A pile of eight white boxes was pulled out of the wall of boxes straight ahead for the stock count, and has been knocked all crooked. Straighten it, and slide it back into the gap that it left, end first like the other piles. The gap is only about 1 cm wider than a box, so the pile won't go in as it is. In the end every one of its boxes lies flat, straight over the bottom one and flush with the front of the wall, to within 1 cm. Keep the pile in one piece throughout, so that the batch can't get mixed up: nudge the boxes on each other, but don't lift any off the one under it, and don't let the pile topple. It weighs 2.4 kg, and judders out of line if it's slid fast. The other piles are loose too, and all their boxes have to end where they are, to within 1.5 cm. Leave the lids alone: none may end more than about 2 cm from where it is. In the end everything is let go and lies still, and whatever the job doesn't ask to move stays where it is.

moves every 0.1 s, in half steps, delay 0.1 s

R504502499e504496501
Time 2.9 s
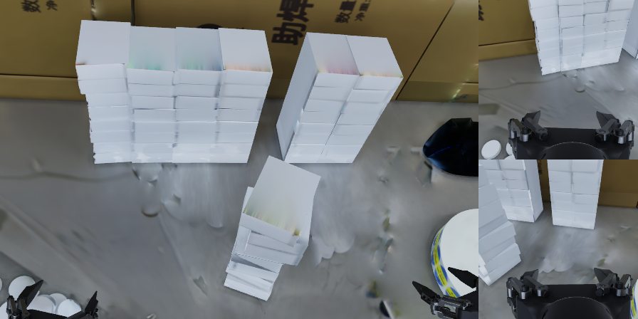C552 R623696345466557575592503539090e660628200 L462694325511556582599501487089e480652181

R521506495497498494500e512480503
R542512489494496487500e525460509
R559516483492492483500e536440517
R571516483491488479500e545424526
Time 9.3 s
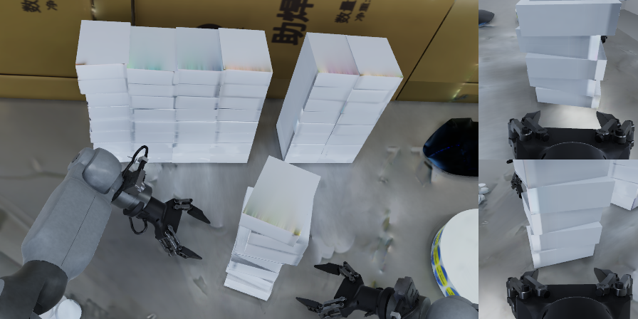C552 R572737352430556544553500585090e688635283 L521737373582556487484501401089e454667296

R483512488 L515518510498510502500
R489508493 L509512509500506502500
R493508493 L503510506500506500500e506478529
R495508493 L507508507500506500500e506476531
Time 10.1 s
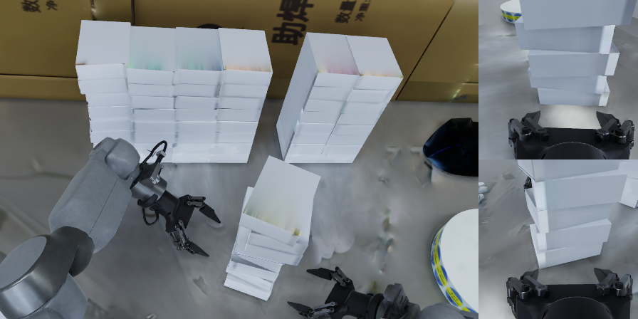C552 R569740351431557545554500584090e686639283 L526741376579557478474500404089e461662308

R493504493 L503504504e507480525
R497502496 L496506501
R499502496 L496504499
R501502496
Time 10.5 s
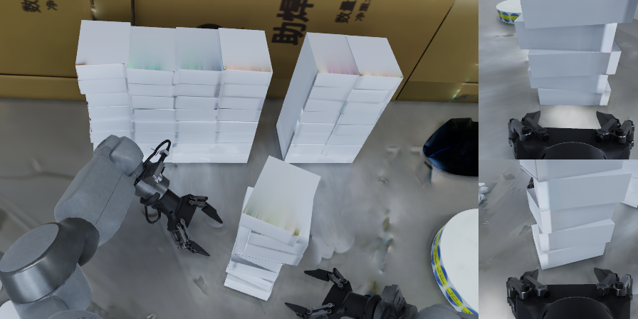C552 R568740350431556545555501584090e686641284 L527741376579557476471500404089e463659312

R501502496
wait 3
R477516505 L515508496
R454532512 L531516492
R437526522 L549518482
R432518526 L559514479
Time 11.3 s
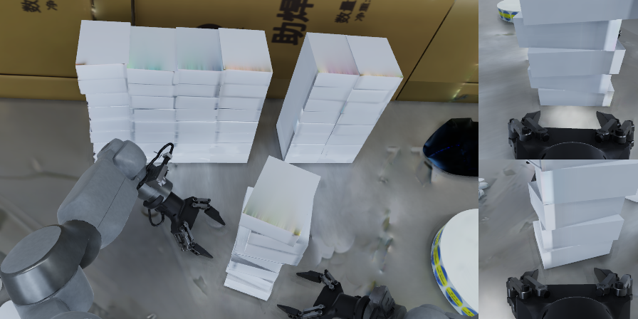C552 R563745351431558544554500584090e683646285 L530744376579557477472500404089e463660311

R447506534 L551508482
R463500536 L540504485e501496506
R482494530504500502500 L525500491e499488510
R489488523 L513498494500504500500
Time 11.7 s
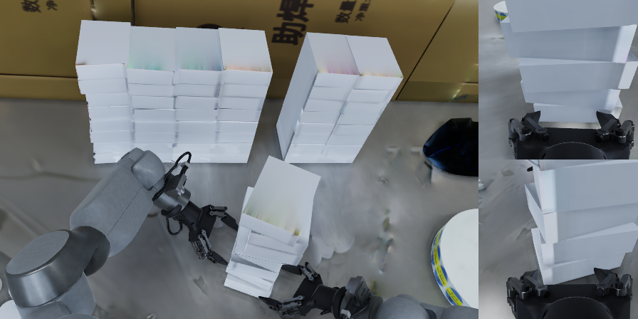C552 R554747356431557544554500584090e677654287 L539745373579556477472500404089e464661310

R500492518 L512496500
R505492523 L514496504500498498500
R509492527504500501500 L515496508
R512492532504498501500 L517494508500496498500
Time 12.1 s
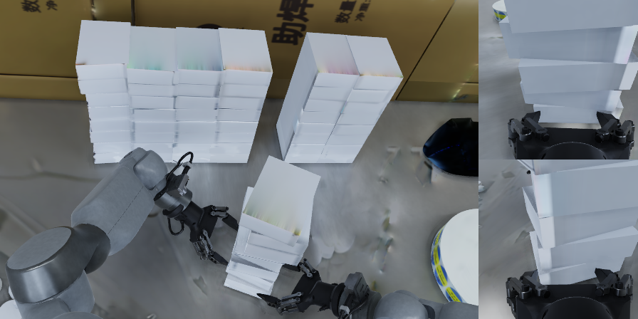C552 R553747357430557543553501585091e677654288 L539745373579557477472500404090e464660311

R516492536504496501500 L519494510500494498500e499490508
R519490541 L523494511501494496500e499490508
R519490541506498501500 L523494511500496498500
R521490543506498501500 L523494511500496498500
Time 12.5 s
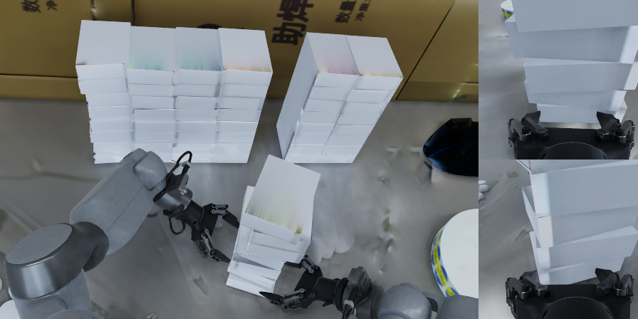C552 R555747358427556540549502587092e677654289 L540746375580557481477500403090e463659312

R522492545504498499500 L525494511500494498500
R524492547504498499500 L525494511500494498500
R524492547504498499500 L525492511501496496500
R524492547506498499500 L525492509501496496500
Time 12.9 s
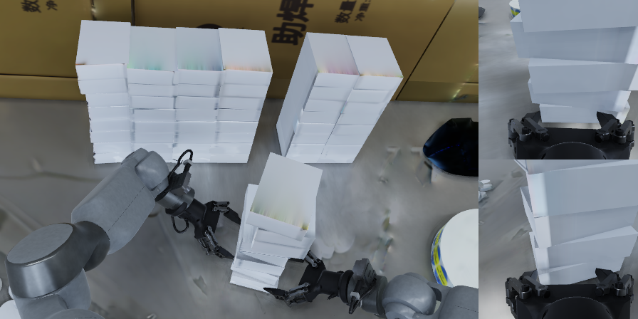C552 R556747361425556536545502589092e677653291 L541745378581557484481500402090e463659312

R524492547506498499500 L525494511500494498500
R524492547504498499500 L525494509500494498500
R524492547504498499500 L525494509501494496500
R524490547 L525494509501496496500
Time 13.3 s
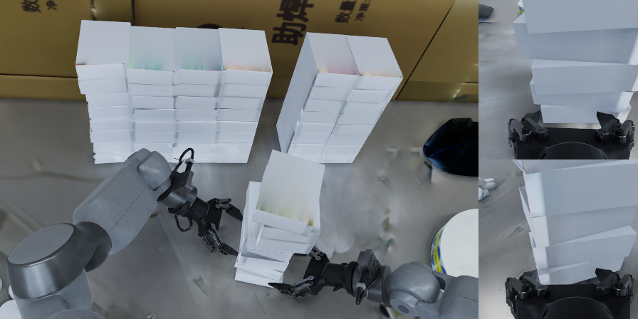C552 R559747364424556532540502592092e677652293 L543745381581557488486500401090e463660312

R522490547506500499500 L525494507500496498500
R522492547506498499500 L525494509500494498500
R522492547504498499500 L525494509500494498500
R522492547504498501500 L523494507
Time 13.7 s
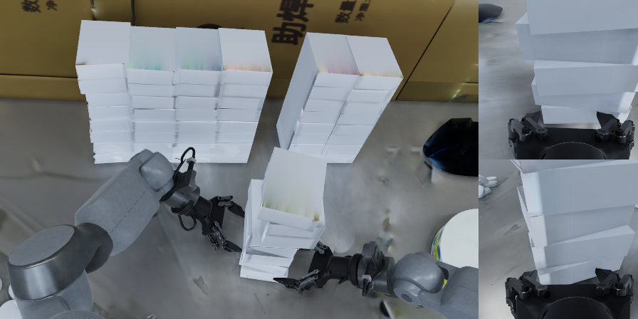C552 R561747367423556529536502593092e677652294 L545745383582557492490500400090e464660312

R520490547506498501500 L523494509500496498500
R522490549506500499500 L523494511500494498500
R522490547504500499500 L523494509501494496500
R520490547504498499500 L525494507501496496500
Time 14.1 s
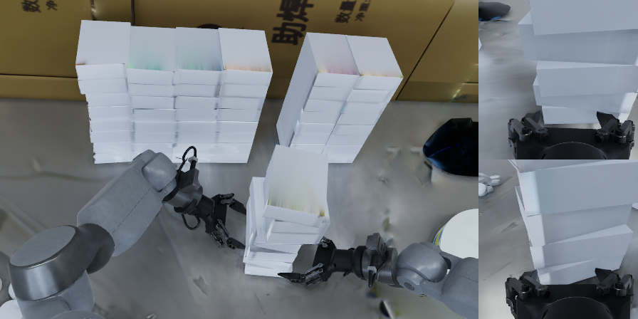C552 R564747371421556526532502595092e676652296 L546745385582557496495500400090e464660312

R520490547504498501500 L523494509498496498500
R520490547506498501500 L525494509500494498500
R518490547506498501500 L525492511500494498500
R515490544504498501500 L527492507501496496500
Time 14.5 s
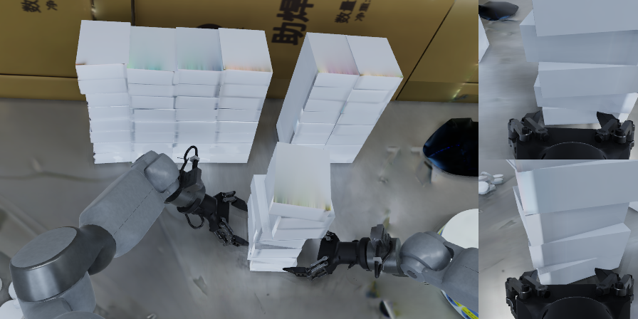C552 R566747374420556522527502596092e674652299 L548745388582557500500500400090e465661311

R513490544504498501500 L527492507501496496500
R515488544504498501500 L529492510501494496500
R513486542504498501500 L531490508
R509486541506498501500 L533490508501496496500
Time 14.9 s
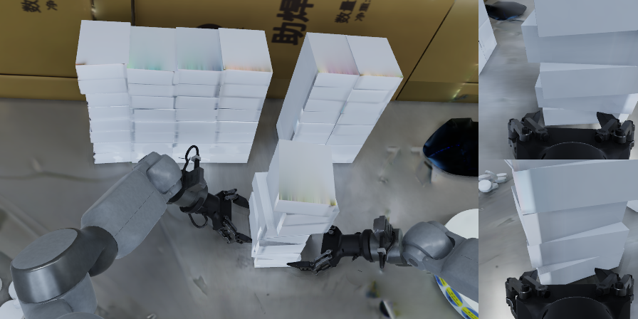C552 R568747377419556518523502597092e673652301 L549745390582557503504500400090e465661311

R507486539506498501500 L533490508501496496500
R505486537504498502500 L533490506501496496500
R502488533 L532490502
R500488530504500502500 L532488500501500496500
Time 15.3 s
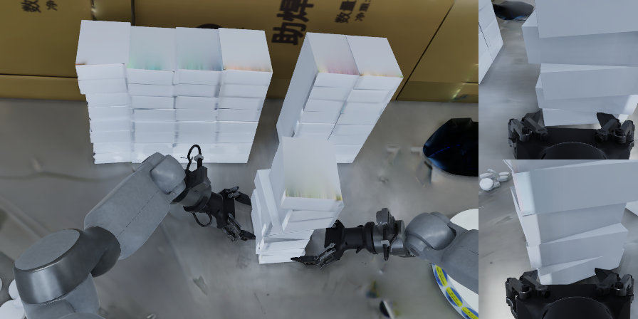C552 R570747381419556515519501598092e671653304 L551745392582557507508500400090e466662311

R500486530504498502500 L534488502501498496500
R500486530 L534488502
R498486528 L532488500
R499488526504500502500 L531488498501500496500
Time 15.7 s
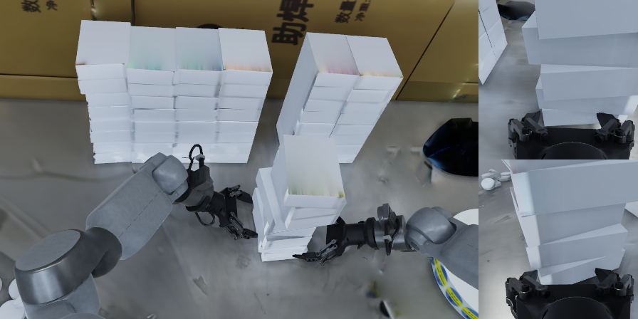C552 R571747382418556513517502598092e670653305 L552745394582557509510501401090e466662311

R497488524 L531488498
R497488522 L529488496
R494486517 L527488493
R494486517 L527488493
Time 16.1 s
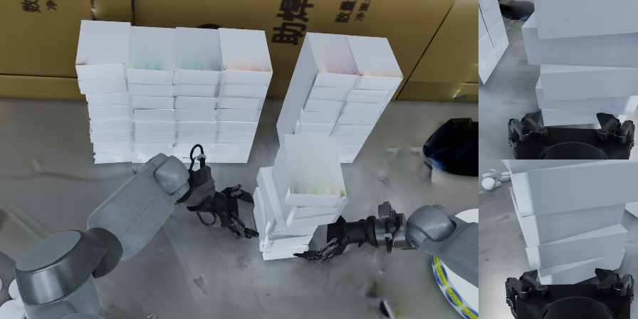C552 R572747383418556513516502599092e669654306 L553745394582557510512501401090e466662311

R496488518 L527488493
R496488518 L527488493
R494486517 L527488493
R494486517 L527488493
R509490511504492501500 L511492493
R524494505502482500500 L497496496498502498500
R534502500500478498500 L482498496
R535506496500476498500 L469502502500498502500
R516502530500474498500 L480514483
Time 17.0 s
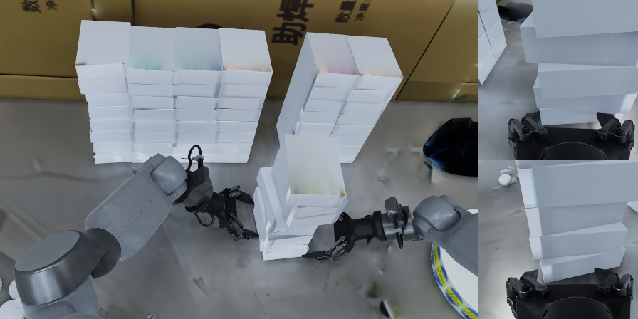C552 R577747382417556502503501600091e666654311 L551745393582556509511500401090e465662310

R501500569502474498500 L503518460
R476494561504486502500 L523516461
R464496532 L527508481
R470498500 L526496499
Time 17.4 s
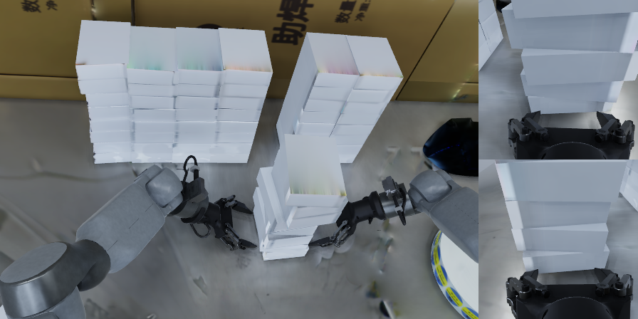C552 R577747389418556491489500599091e654656321 L550748388582557510512500401090e462664307

R476494499500498502500 L528490502500502498500
R470486496501496504500 L532486500501502496500
R456482494501496508500 L544478500501504492500
R464484495501498506500 L549476498501506492500
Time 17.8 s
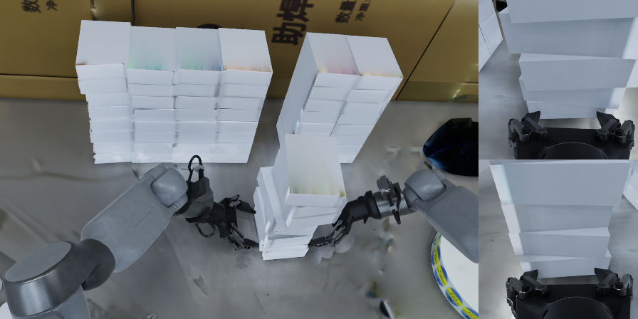C552 R575747389418557490488501599091e653656322 L553748389582557510513500401090e463664307

R476486499 L549476496503506492500
R476486499501498506500 L549476496503504492500e518510500
R476486499501498506500 L549476494503504492500
R504486499502498502500e510486503 L525486497501502496500
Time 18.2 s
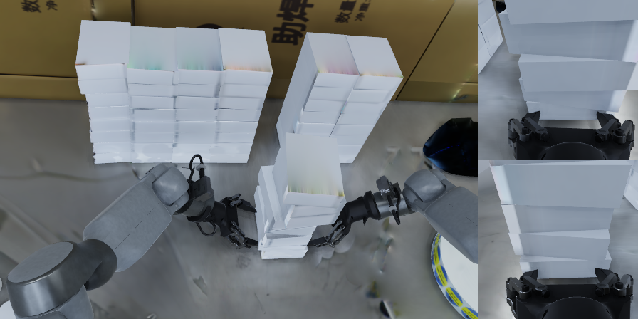C552 R575747389418556490489501599091e654656322 L553748389582557510512500401090e464664307

R531488496500500500500e522480499 L500496498500500500500
R528490500 L478492497
R518498502 L458488495
R502460496 L466458500
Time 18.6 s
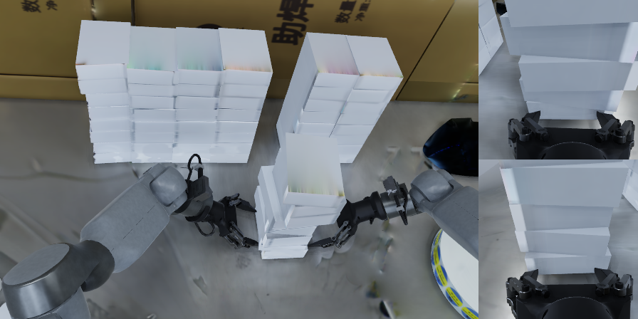C552 R578746388418556490489501599091e656653321 L550747389582557510512500401090e462664307

R502426488 L491424505
R495446493 L523440507
R484484500 L534482504
R474498501 L533502494e520516501
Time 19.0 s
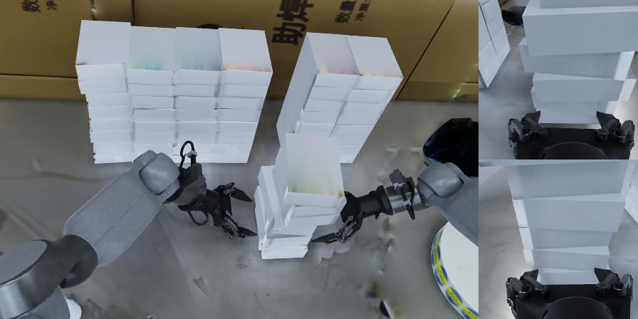C552 R577737387418556490489501599091e662649319 L549738390582556511513500401090e457661305

R471492502502498502500 L528496489498502500500e513514496
R467486506501496504500 L538482487501504494500
R455480508503496508500 L551474482501506492500
R460478513503498508500 L545474492501506492500
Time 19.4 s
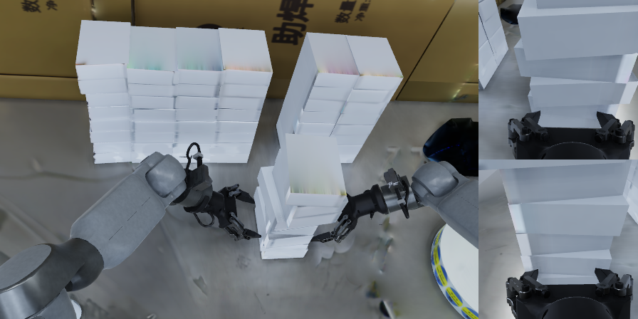C552 R574737388418556490489501599091e661650320 L551738389582557510513500401090e459663305

R470476514501498506500 L537474507503504494500
R472476517503498506500 L537472511503504494500
R471474519503498506500 L539472513503502494500
R472476517503498506500 L537472513503502492500
